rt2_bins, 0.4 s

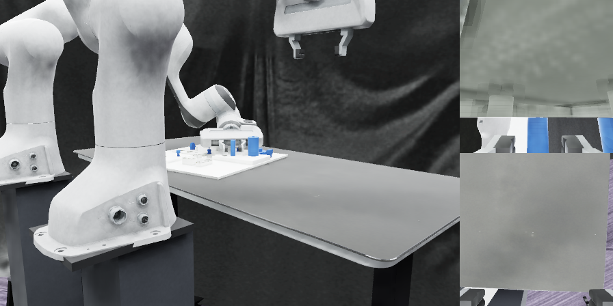R 335 -386 300, 0 0 -100, 0 -100 0, 78. L 501 16 43, -61 -72 -34, 76 -65 0, 34. Camera -312 -802 235, 69 70 -18, 72 -70 0

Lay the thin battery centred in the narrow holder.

0 128 128 128 128 128 128 1 128 128 128 128 128 128 255
